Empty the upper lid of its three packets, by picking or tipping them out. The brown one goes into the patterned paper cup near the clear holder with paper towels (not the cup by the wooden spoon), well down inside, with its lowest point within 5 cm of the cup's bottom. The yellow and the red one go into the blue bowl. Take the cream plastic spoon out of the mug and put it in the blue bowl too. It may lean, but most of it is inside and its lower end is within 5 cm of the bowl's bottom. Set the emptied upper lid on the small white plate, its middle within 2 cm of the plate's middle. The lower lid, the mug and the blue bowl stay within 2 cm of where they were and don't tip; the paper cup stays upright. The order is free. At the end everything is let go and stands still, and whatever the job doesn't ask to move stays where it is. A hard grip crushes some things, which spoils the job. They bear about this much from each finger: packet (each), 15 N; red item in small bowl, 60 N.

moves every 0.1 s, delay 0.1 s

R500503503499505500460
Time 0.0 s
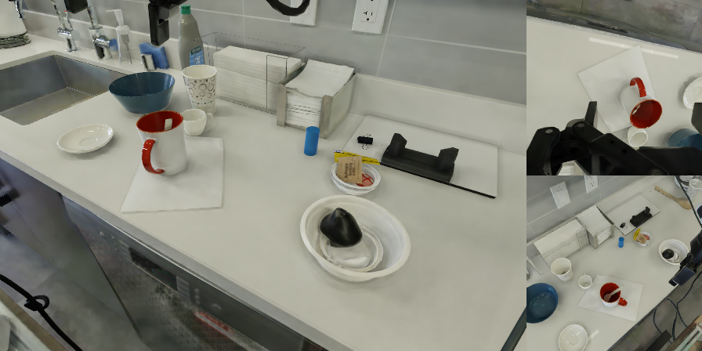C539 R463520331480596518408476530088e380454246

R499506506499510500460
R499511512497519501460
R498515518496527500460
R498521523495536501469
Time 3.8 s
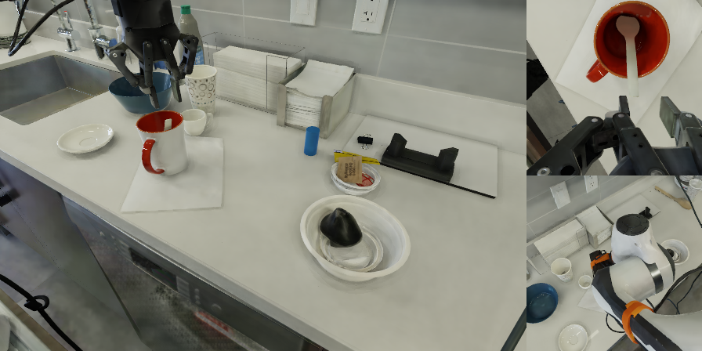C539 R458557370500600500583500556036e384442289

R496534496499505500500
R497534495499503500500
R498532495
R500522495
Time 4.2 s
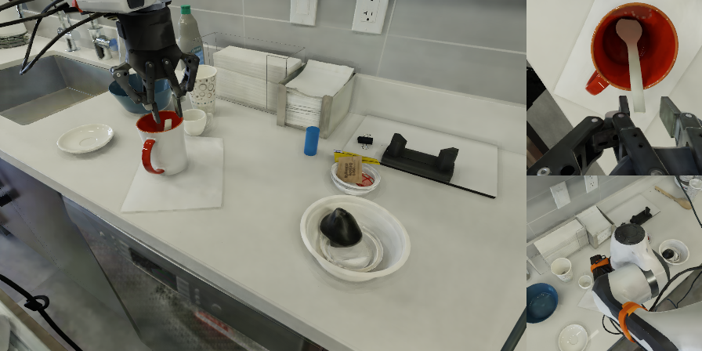C539 R457565370500600500586500552036e387442291

R500514495
R501507495
R501503494
R501502494499500498464
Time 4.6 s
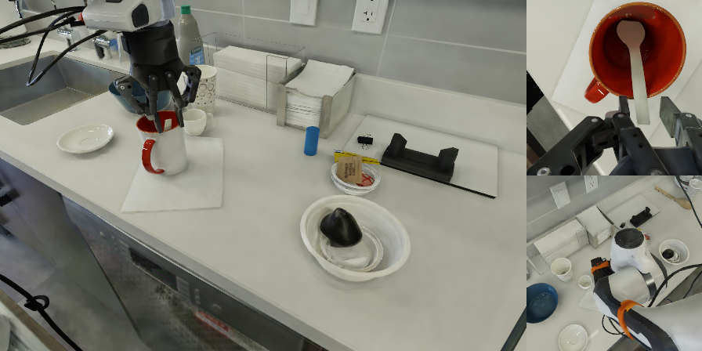C539 R456569370499600501586501551036e390441293

R501502494499500498464
R501502494499500498466
R501501494499499499476
R500500496499500499485
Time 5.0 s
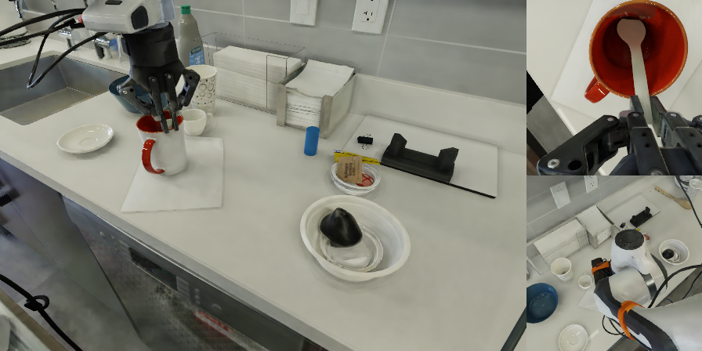C539 R456570370499600500586501551013e390441293

R500500496499500499488
R500500496500500499488
R500500497500500500488
R500500497
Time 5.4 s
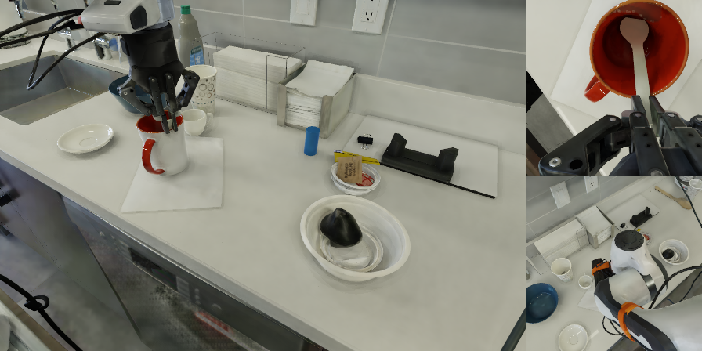C539 R457570369500600500586500551012e390441293

hold
hold
hold
hold
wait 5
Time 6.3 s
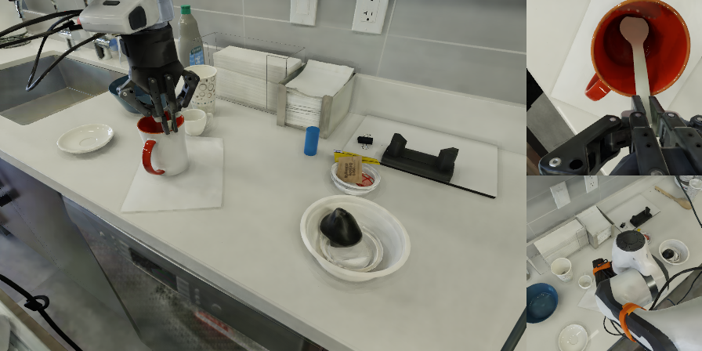C539 R457570368500600500586500550011e389441292

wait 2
R499489500
R500478498
R502458496
R503439495
R503425496
R502418496
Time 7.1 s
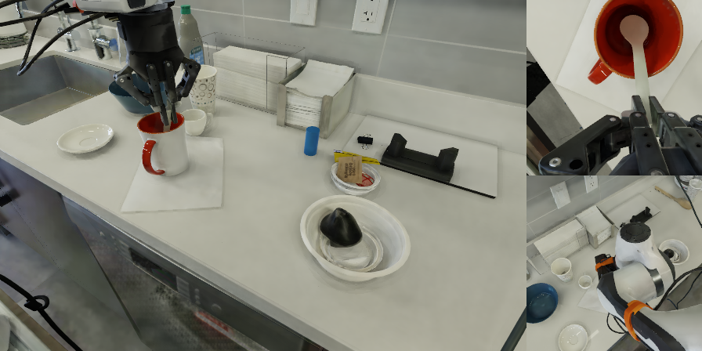C539 R459561366500600499586501550011e385442289

R493427511503499501490
R486438525505499502490
R472465551507499505490
R463487570509499507490
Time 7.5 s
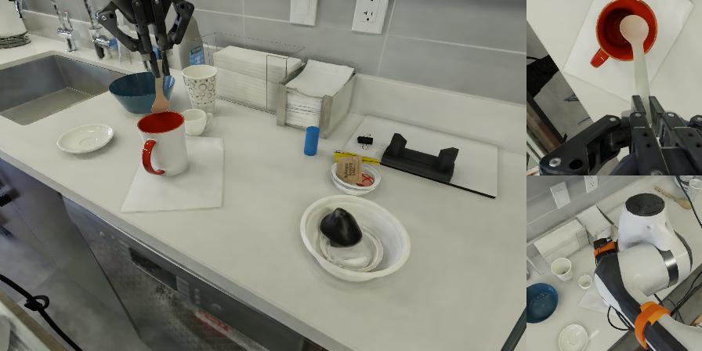C539 R458542367501600502586498551011e377444284

R458504582509500509490
R458512591510502509490
R460515597511502509490
R460516599511503510490
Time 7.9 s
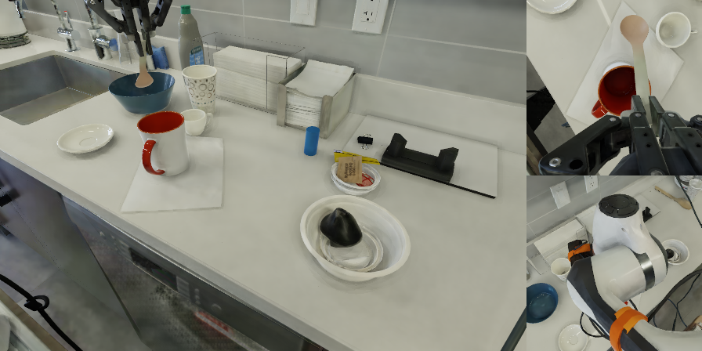C539 R447541387495599511585498553011e382443286

R460515600512503510490
R459515600512503510490
R460519597511503510490
R461524593511503510490
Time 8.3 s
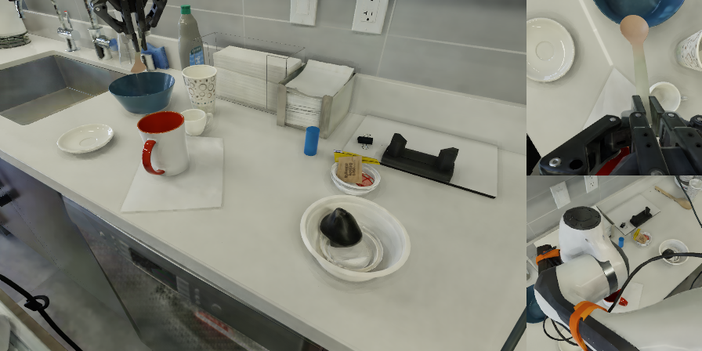C539 R436547411489597522585497553011e393442297

R468535577509503509490
R476545563507503508490
R486554543504503506490
R492558531503502504490
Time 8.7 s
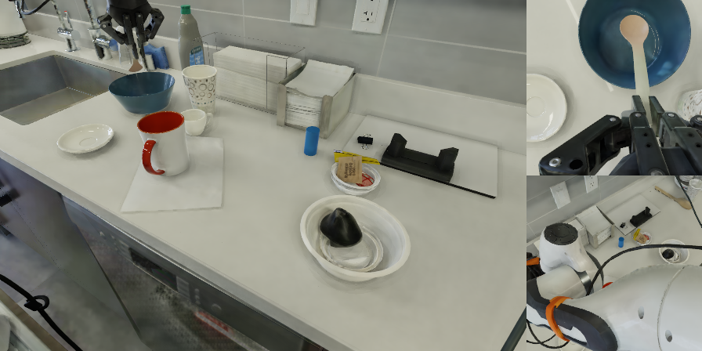C539 R427558429483594529585499553011e406444309

R495551523502502503490
R496543518502503502490
R497532515502503501490
R497525514502502500490
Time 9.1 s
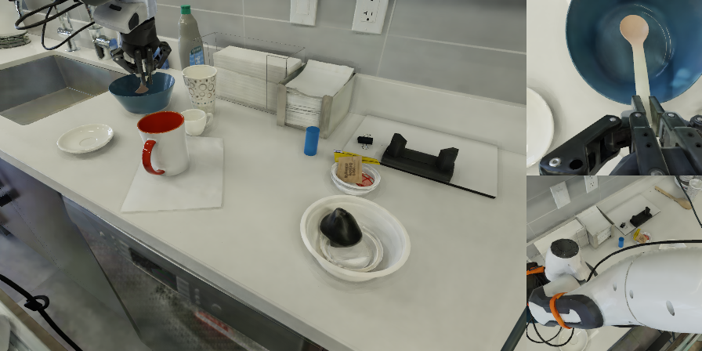C539 R427574432481594530585501553011e416449318

R497513512
R497505512
R497499511502503500490
R498496511502503500490
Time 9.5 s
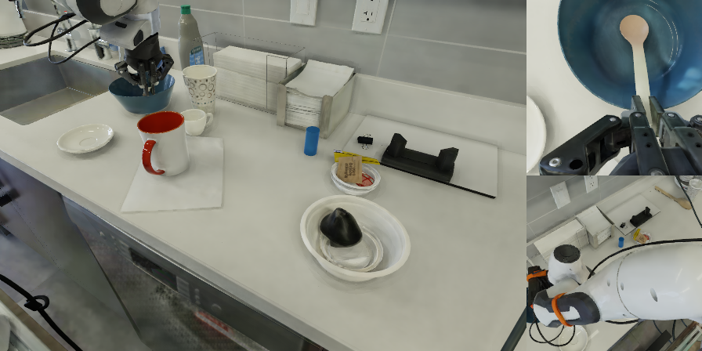C539 R426580433480593530585501553011e419452322

R498495511502503500520
R498496511502503500520
R497496510501502500520
R498497508501501500512
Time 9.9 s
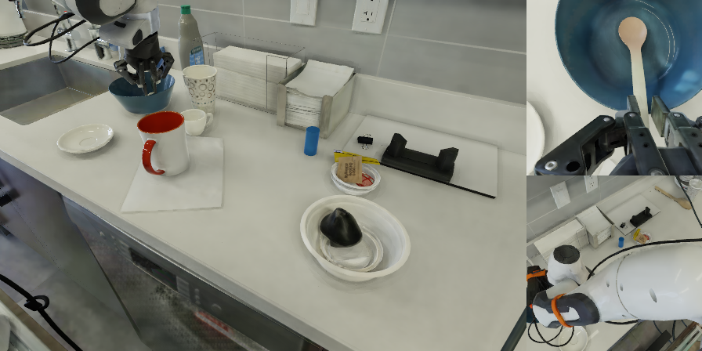C539 R426580434481593531586500552024e419452322

R499499505
R501500503
R501502501
hold
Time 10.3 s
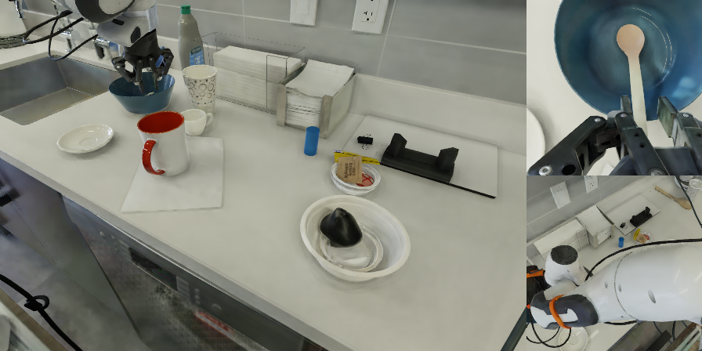C539 R426579436481593532586500551032e419452322

hold
hold
hold
hold
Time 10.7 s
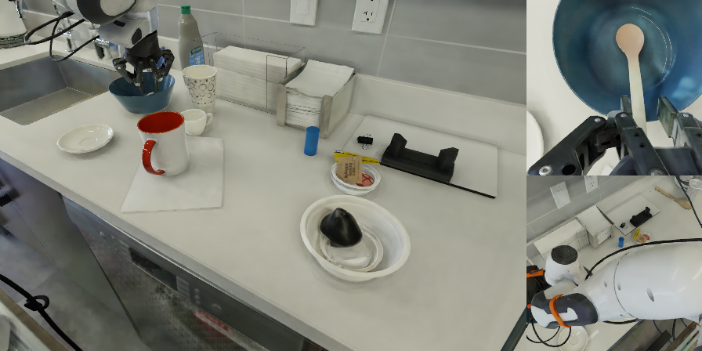C539 R426579436481593532586500551032e419452322

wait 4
R503489498
R505478496
R511460491499500500500
R515445484497500500500
R529443469493501498500
R540447458489501496500
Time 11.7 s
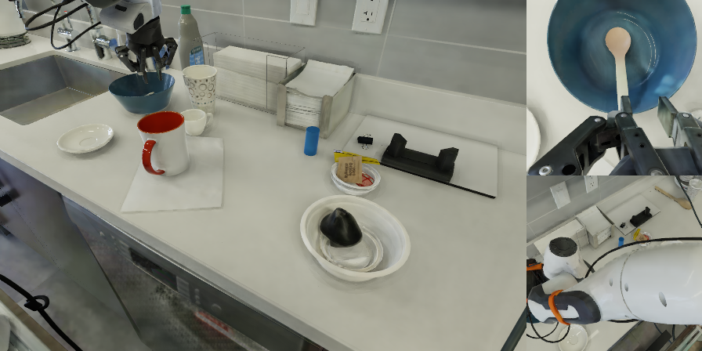C539 R430571436483593532586498550032e417450319

R556464444484502493485
R567480436481503491485
R573492433480504491488
R574498433481504493500
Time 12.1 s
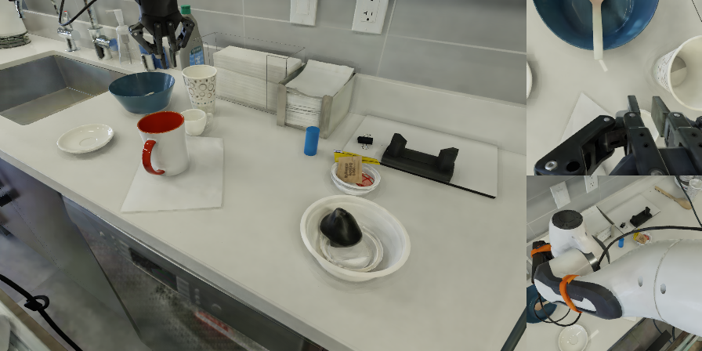C539 R448560422492598520587498549018e412446310

R573499435484504495500
R572498436486504496500
R571497437490503498500
R570496438493502500500
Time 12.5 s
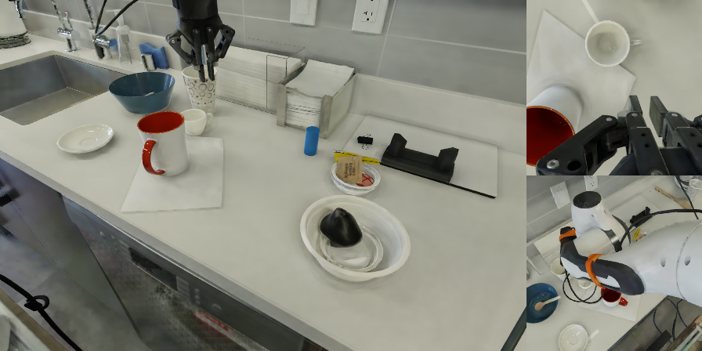C539 R472561403500600505590498544016e414445308

R570499438496501500500
R571502438498500499500
R567508442499499497500
R565513448501499495500
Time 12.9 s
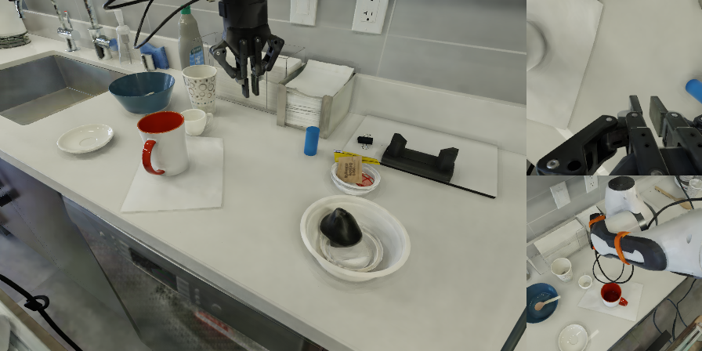C539 R496561384503600501592497540016e418445305

R561522454503499492500
R558529456503498490500
R552533458504498489500
R547535460504498488500
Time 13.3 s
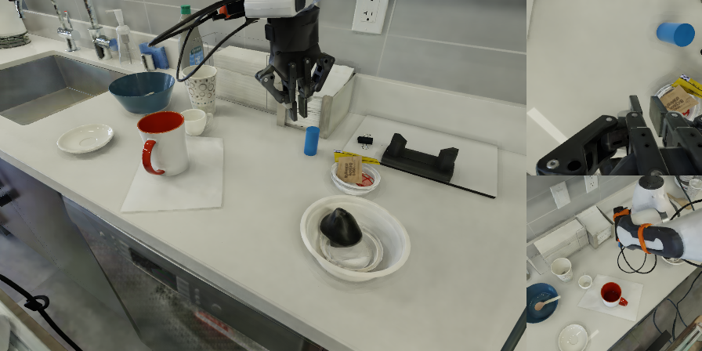C539 R517566369513599503592487538016e423447303

R536529467503498490500
R527524474502498492500
R513514485502498495500
R504507493501497498500
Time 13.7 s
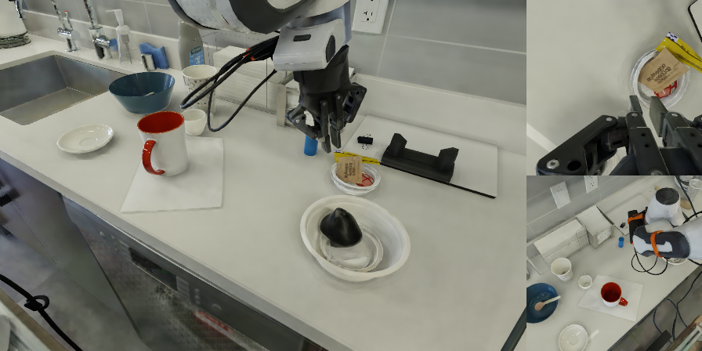C539 R529574359524597506590476536016e429449304

R498502496
R497500497
R497500497
R496500497
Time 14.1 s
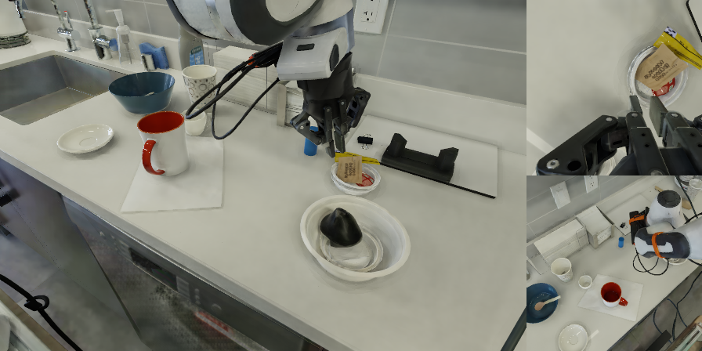C539 R530575359525597507589474537016e430449304

R496500497
R496500497
R497500497
R497499498
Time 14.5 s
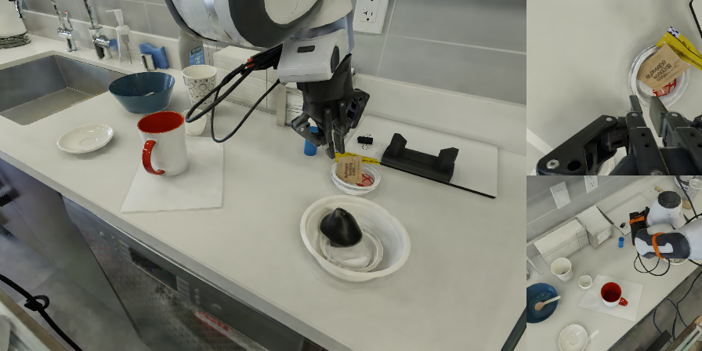C539 R530576358525597507588474539016e430449304

R497498499
R498497501
R498498501
R499499501
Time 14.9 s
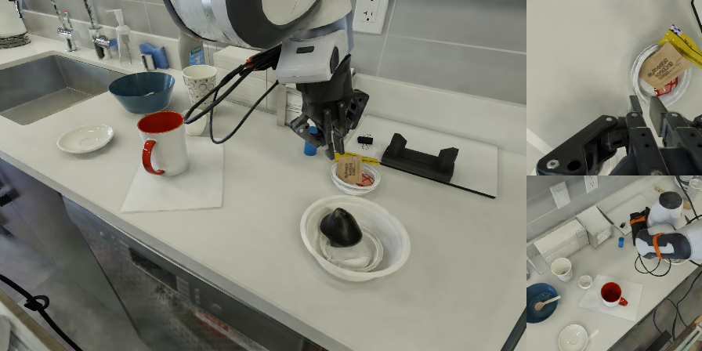C539 R530575358525597507588474539016e430449303

hold
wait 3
R503509501
R505517503
R508527504
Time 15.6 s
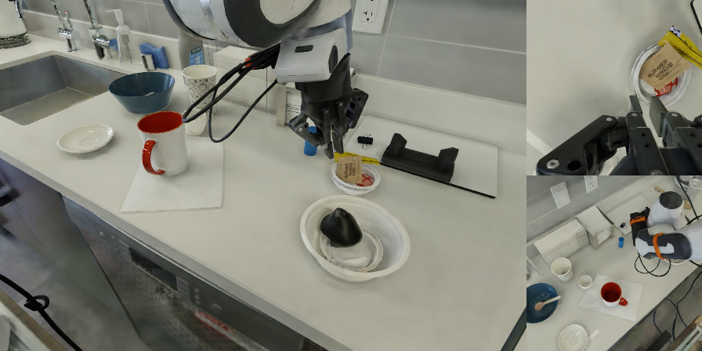C539 R529575358525597507589474539016e430449303

R512535506
R514537506
R516536506
R518530505
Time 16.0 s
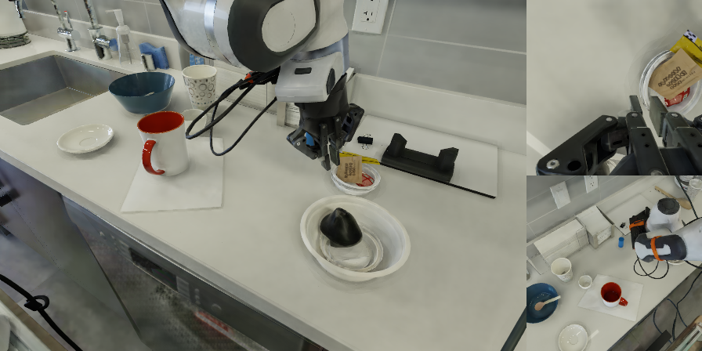C539 R529583358523597508589475539016e434452305

R518525506
R517520506
R516518506
R514513506
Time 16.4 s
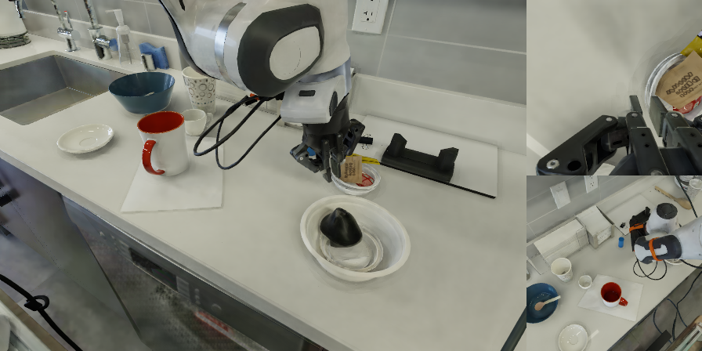C539 R531589359523597509589475538016e438455307

R513510505
R512507505
R511505504
R511505504
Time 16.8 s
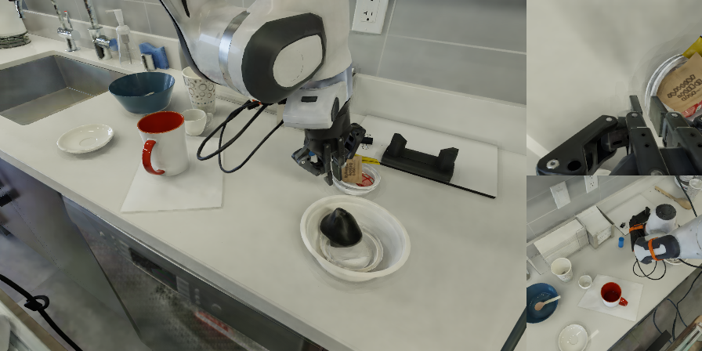C539 R532591359523597509589475538016e440456308

R510505504
R509505504
R506504503
R504503502
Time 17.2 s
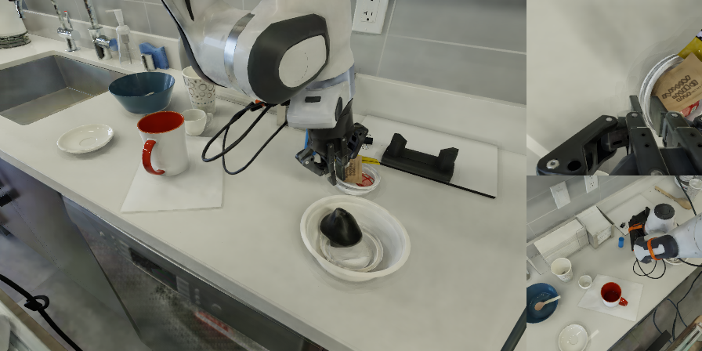C539 R534592360524597508588475540016e441457309

hold
hold
R499498499
R498498499
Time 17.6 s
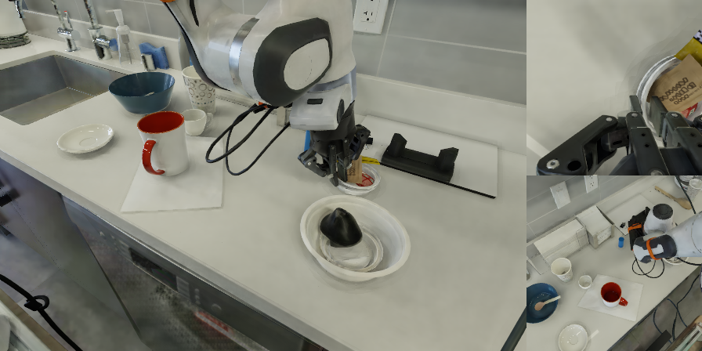C539 R535593360525597507589475539016e442458310

R498498499
R498498499
R498498499
R498498499
R498498499
R498498499
R498498499
R498498499
R498499499
R498499499
R497500499
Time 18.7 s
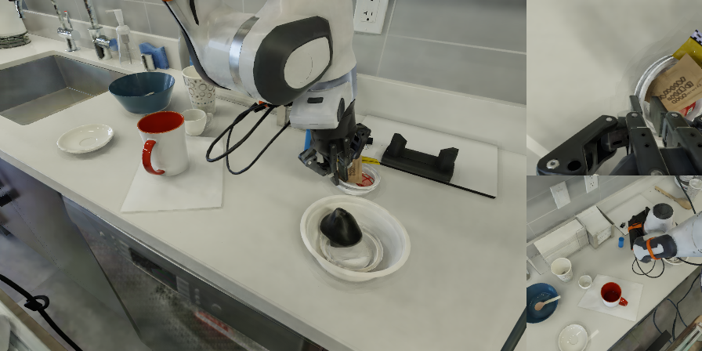C539 R535592360525597507589474539016e442458310

R497500499
R497500499
R498500499
hold
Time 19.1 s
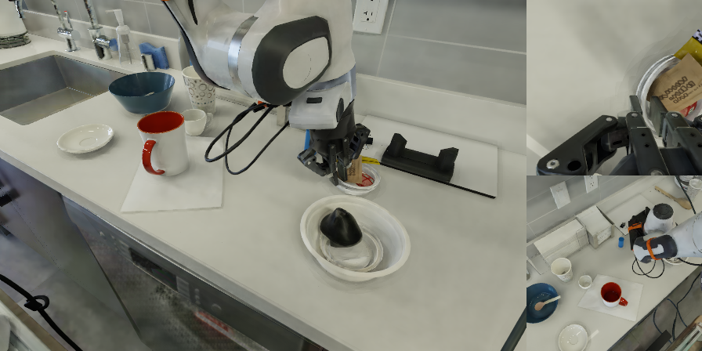C539 R534592360525597507589474539016e441457310

hold
hold
R500500500500500500483
R500500500500500500483
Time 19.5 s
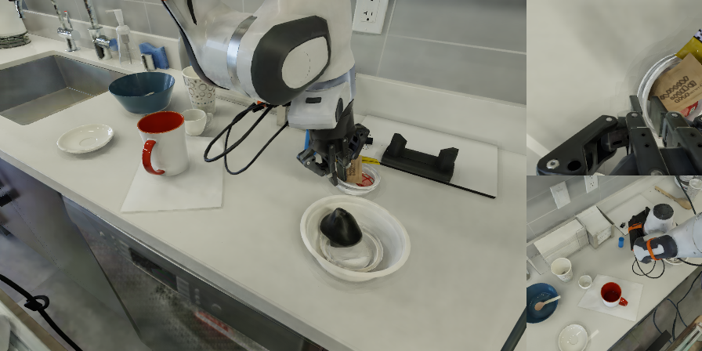C539 R534592360525597507589474539015e441457310

R500500500500500500486
R500500500500500500495
hold
hold
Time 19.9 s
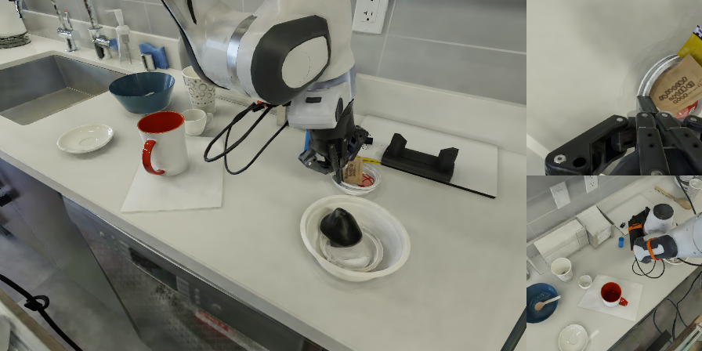C539 R534592360525597507589474539002e441457310

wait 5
R500496500
R500491500
R500487501503500498498
R500484500506500496498
R499482500509500494498
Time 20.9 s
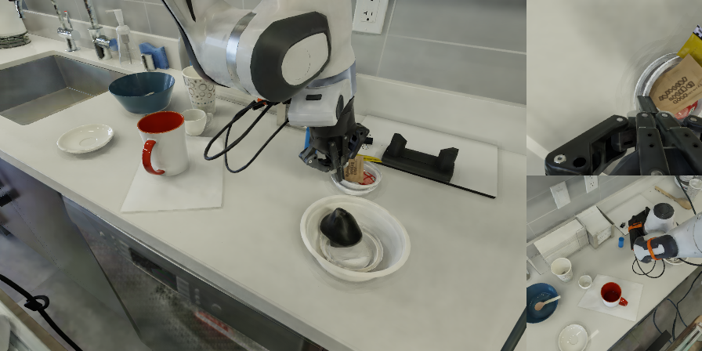C539 R535590360526596508588473538002e440456309

R499482499512500492498
R498484499512499492498
R498487498511499493498
R499491498507499495498
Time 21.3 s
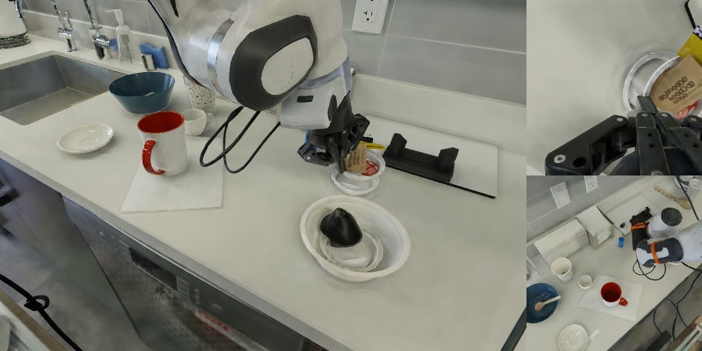C539 R535586361533593518586463534002e438454306

R500493498504499497498
R501495499502498498498
R501496501
R502497501
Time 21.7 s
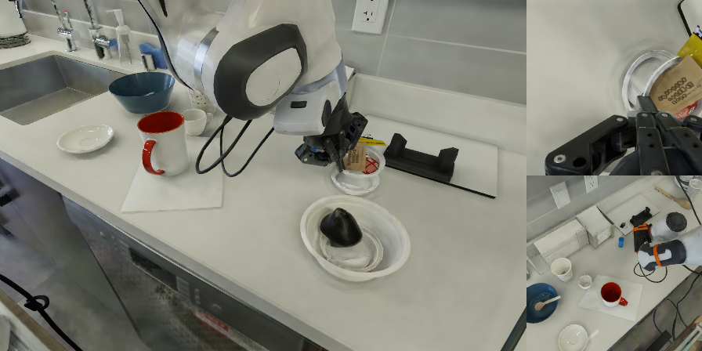C539 R534585360536591521585459533002e438453304

R502497500
R502498500
R501498499
hold
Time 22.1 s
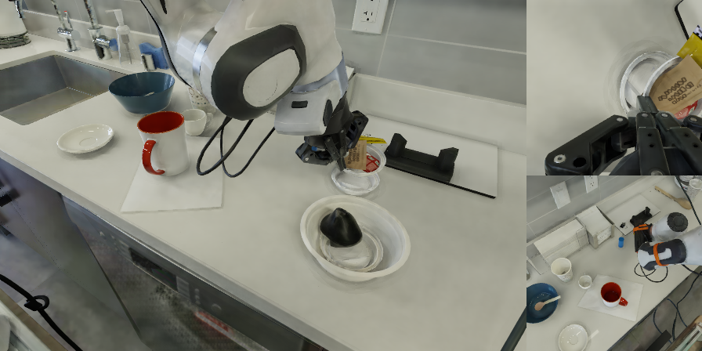C539 R534584360536590523584458533002e438453304

hold
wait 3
R495493504500499500498
R489485507501497500498
R477472513501493500498
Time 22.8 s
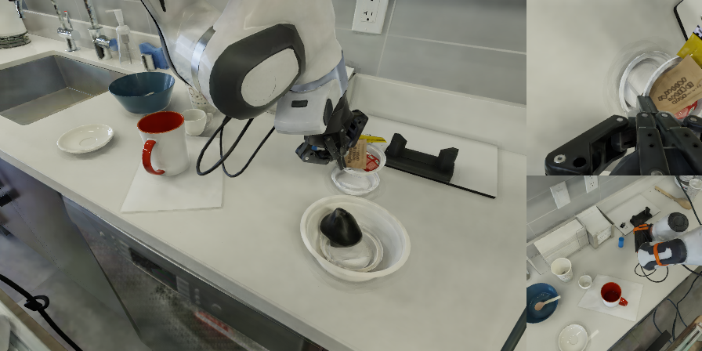C539 R534583361536590523584458534002e437453303

R467461515501490500498
R454455519501486501498
R443452521500483501498
R432457526499479501498
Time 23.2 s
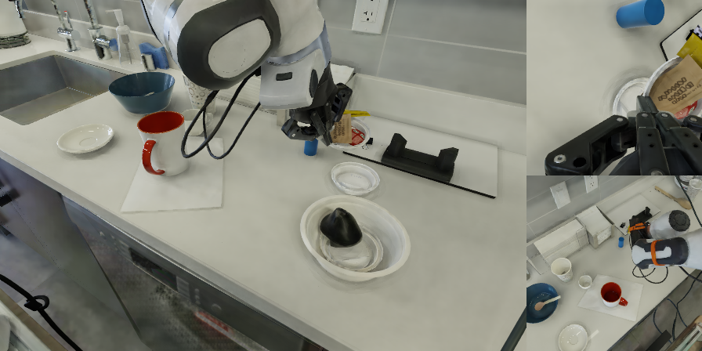C539 R526573368535589531579455541002e428448301

R424462531498477501498
R417474536498474501498
R413482540498473501498
R411490544499471501498
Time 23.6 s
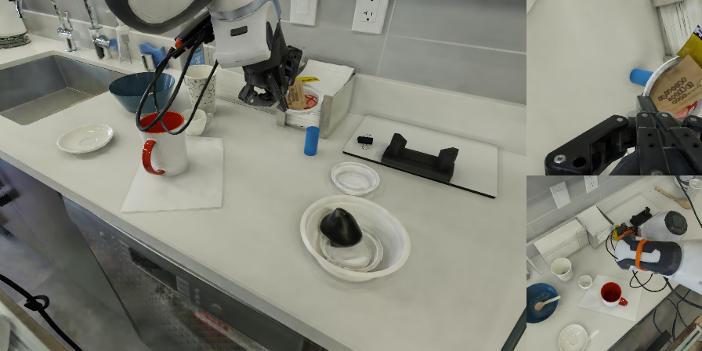C539 R505563379527589538568454558002e411443300

R411494547499471502498
R413496549499471502498
R414497551499471502498
R415497553500471502498
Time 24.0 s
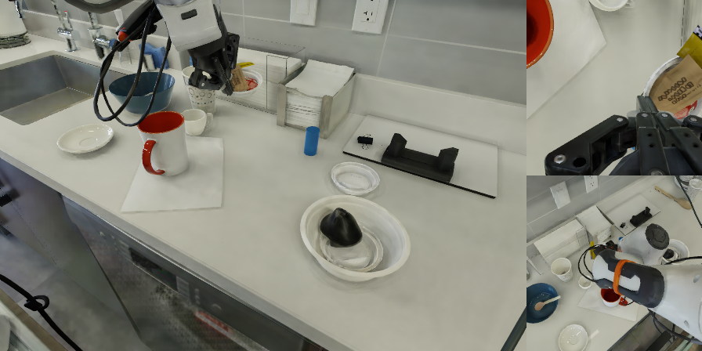C539 R478562394516589543547455576002e400442300

R416497554500471502498
R418497555499471503498
R420497557499471504498
R427502557496473507498
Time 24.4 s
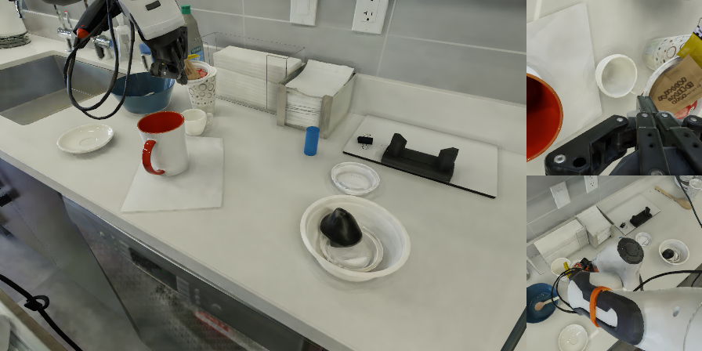C539 R453562408503589545523456587002e397442301

R435508555493475509498
R443517553488477512498
R448522552484480515498
R462520545484486519498
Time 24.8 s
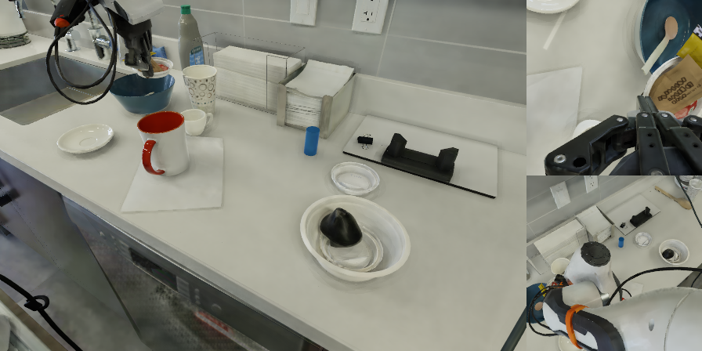C539 R432564420488593536499464593002e401443305

R474516538484491522498
R489510529485495524498
R498506522485498524498
R503503517487500521498
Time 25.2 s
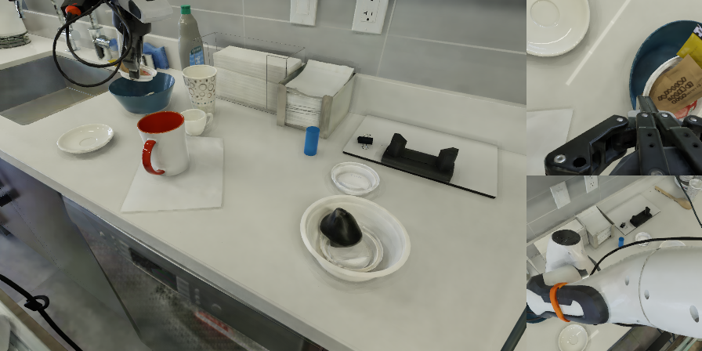C539 R422568428467592521494476597002e415448314

R505502513488501518498
R505501510491501513498
R505501508493501508498
R504501507494501505498
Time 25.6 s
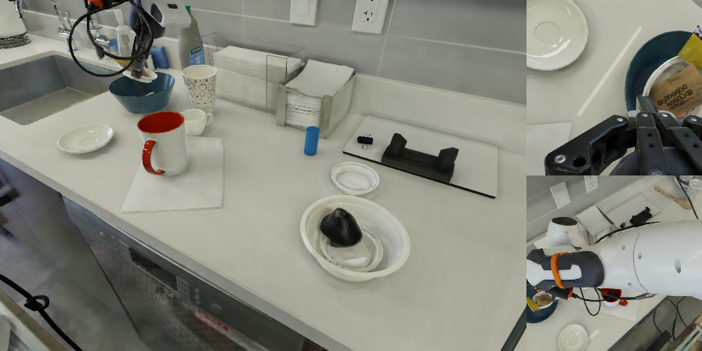C539 R422568430453587514496482598002e424452319

R504500505495501503498
R504500504495501502498
R504500503495502501498
R505501503496501500498
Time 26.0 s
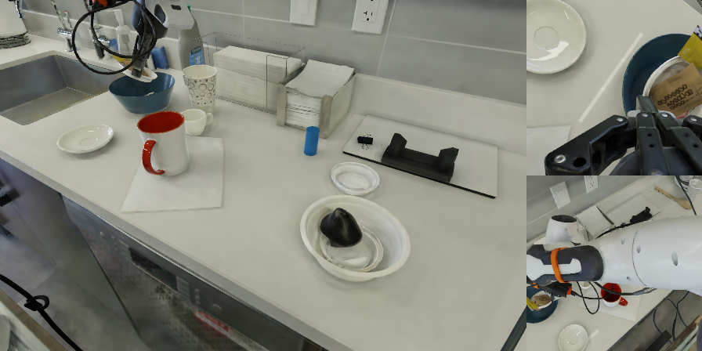C539 R422568431450586513496484599002e426454320

R504502503
R502502502
R500502501
hold
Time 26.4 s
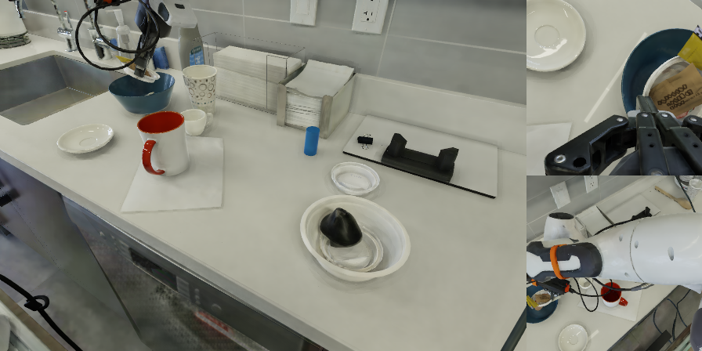C539 R423568431450586510497486599002e428455322

hold
hold
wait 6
R502499499501500495498
R503499500501499490498
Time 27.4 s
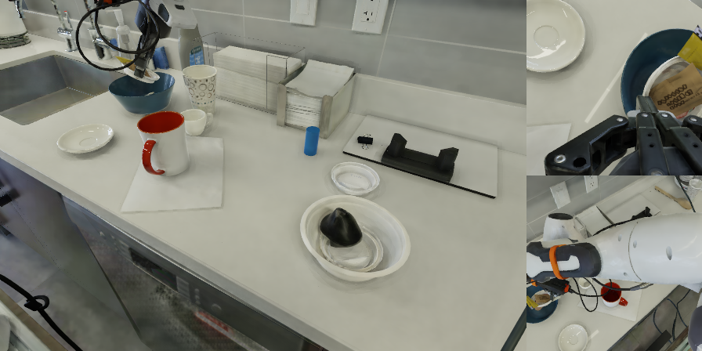C539 R423569432450586510497487599002e428455322

R505500501502499481498
R506502502503499474498
R505503501504498468498
R505504498504497464498
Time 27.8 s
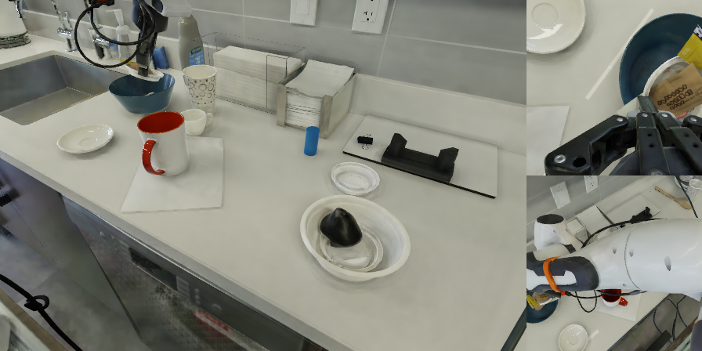C539 R425569433466593509492487599002e424454322

R506503497505497462498
R507503497505497462498
R506502497504497465498
R503502497502497469498
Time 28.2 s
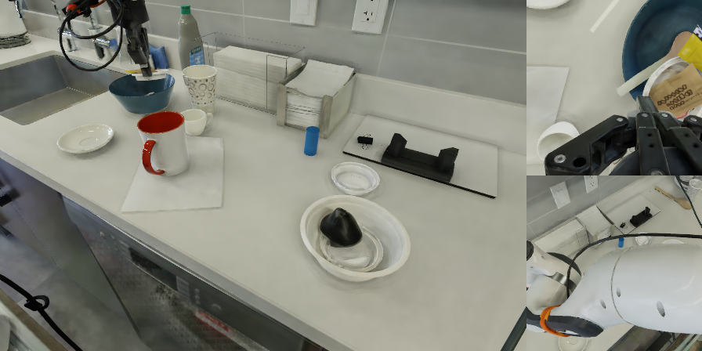C539 R428569433505599509484492598002e414451322

R500502498500497476498
R498502498498497480498
R498502497494498482498
R497502499492499483498
